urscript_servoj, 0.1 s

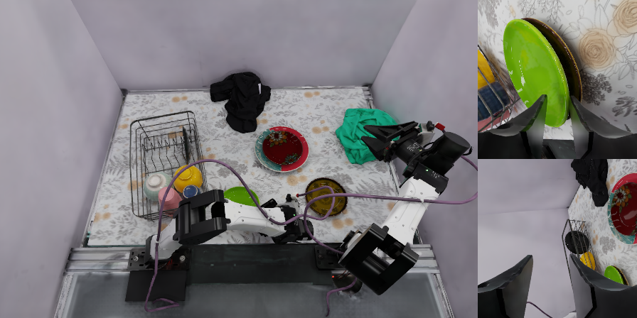R joints -43 60 49 -14 -68 64, 284 -335 308, 88 45 -17, -13 -13 -98, 42. L joints -84 123 87 -66 -43 -36, 135 -5 45, 66 24 -71, -53 -52 -67, 26. Camera -181 17 960, 51 2 -86, 0 -100 -3
servoj([-0.7458, 1.0503, 0.8577, -0.2498, -1.1826, 1.1176]) # right
rq_move(136) # right
servoj([-1.4705, 2.1542, 1.5110, -1.1539, -0.7552, -0.6363]) # left
rq_move(182) # left

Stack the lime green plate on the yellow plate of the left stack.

rq_move(135) # right
servoj([-1.4584, 2.0655, 1.4653, -1.0961, -0.6537, -0.6258]) # left
rq_move(164) # left
